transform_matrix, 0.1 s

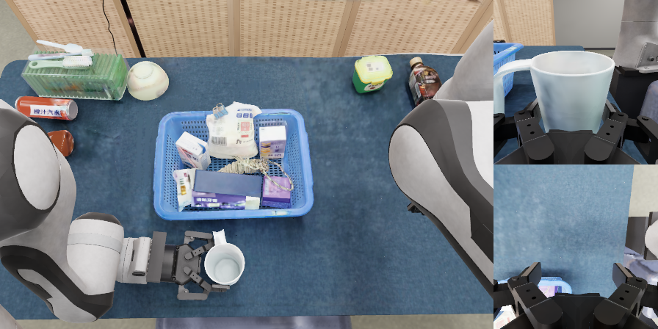R 322 -254 299, -3 -1 -100, -100 1 3, 85. L 234 60 58, -7 -97 -23, -100 8 -2, 69. Camera 100 18 846, 43 -1 -90, -3 -100 0
right matrix: -0.007 -0.999 -0.033 0.322 -1.000 0.007 -0.014 -0.254 0.014 0.033 -0.999 0.299; gripper: 0.085
left matrix: -0.034 -0.997 -0.069 0.234 -0.225 0.075 -0.972 0.060 0.974 -0.018 -0.227 0.058; gripper: 0.069

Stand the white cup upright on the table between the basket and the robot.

left matrix: -0.028 -0.996 -0.087 0.230 -0.236 0.091 -0.967 0.060 0.971 -0.007 -0.238 0.051; gripper: 0.029
